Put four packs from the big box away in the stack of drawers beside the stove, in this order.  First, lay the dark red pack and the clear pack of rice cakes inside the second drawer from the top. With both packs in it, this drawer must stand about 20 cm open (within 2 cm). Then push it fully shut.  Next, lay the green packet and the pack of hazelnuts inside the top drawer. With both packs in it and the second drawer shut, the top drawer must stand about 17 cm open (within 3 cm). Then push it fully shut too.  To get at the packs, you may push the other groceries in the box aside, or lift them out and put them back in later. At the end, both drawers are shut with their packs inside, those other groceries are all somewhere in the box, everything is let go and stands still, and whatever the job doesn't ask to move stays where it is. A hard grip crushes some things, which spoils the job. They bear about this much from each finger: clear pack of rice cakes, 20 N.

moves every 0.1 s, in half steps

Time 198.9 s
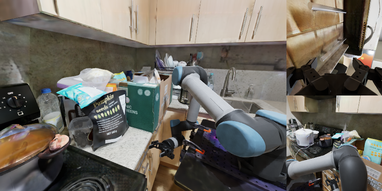C519 R517635387425479437566492425085

R494492487
R496496492
R498498495
hold
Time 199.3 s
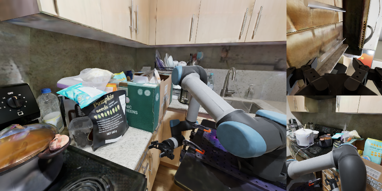C519 R516634385425479437566492425085

hold
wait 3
R495498502
R490498503
R484496503
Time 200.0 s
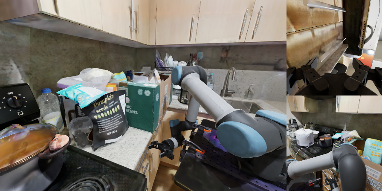C519 R516634385426478437566491425085

R483496500
R482496496
R484498490
R487498487
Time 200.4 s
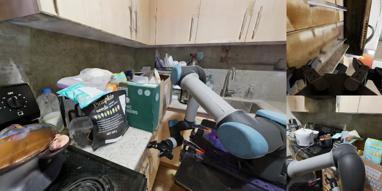C519 R514634384426478437566491425085

R489498483
R492500487
R495500490
R498500495
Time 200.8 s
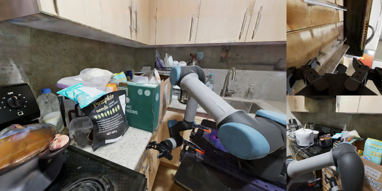C519 R513634383426479437566492425085

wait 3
R504500495
R511500493499498502500
R517500493497494501500
R523500493495492502500
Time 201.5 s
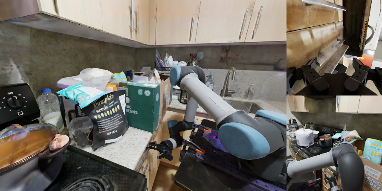C519 R514633382426478436566492426085

R535500497493486502485
R542502502490482503485
R551506507486480504467
R557508511483478507467
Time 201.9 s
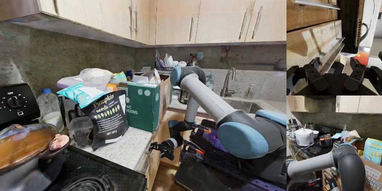C519 R518633382431475432571490431072

R563508509480480508466
R563508507480484508470
R556508521492490506482
R548506538501496503488
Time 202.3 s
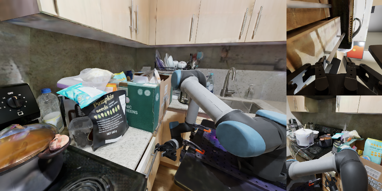C519 R525634384436469430576488436041

R546512562511498499500
R545518583518498498500
R546526600522496497500
R544530611525496496500
